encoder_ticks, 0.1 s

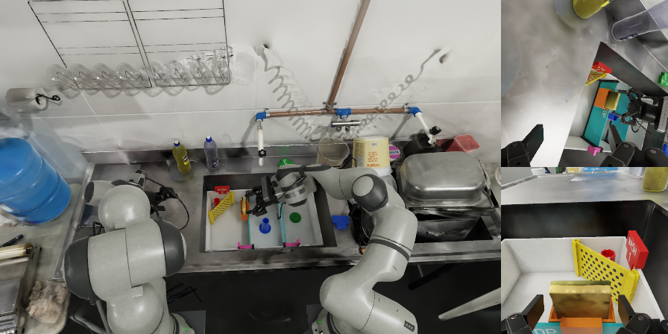R joints -30 71 46 -107 41 153 -138, 549 6 -56, -1 88 -47, 100 0 -1, 88. L joints 85 -15 -71 -148 -71 128 43, 461 313 164, 31 -51 -80, 32 -74 60, 79. Camera -122 16 1250, 56 -3 -83, -5 -100 0
1701,2858,2569,830,2518,3784,472,88,3018,1879,1240,359,1242,3502,2532,79

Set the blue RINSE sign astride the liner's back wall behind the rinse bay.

1671,2823,2564,803,2517,3761,473,88,3018,1879,1240,359,1242,3502,2532,80
